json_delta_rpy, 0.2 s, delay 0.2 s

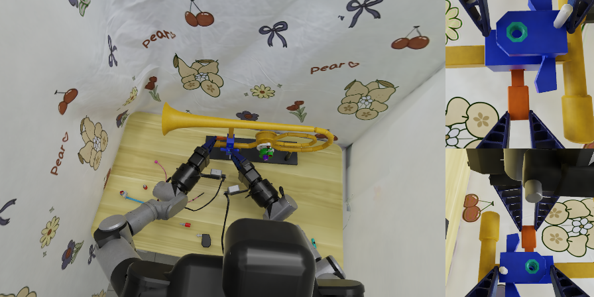R 509 44 168, 70 71 0, 0 0 100, 49. L 561 110 175, 84 -54 -1, -2 0 -100, 19. Camera 20 56 1292, 41 2 -91, 7 -100 1

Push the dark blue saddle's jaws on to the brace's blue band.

{"right": {"grip": 0.46}, "left": {"position": {"x": 0.0, "y": -3.6, "z": -0.1}, "grip": 0.00}}
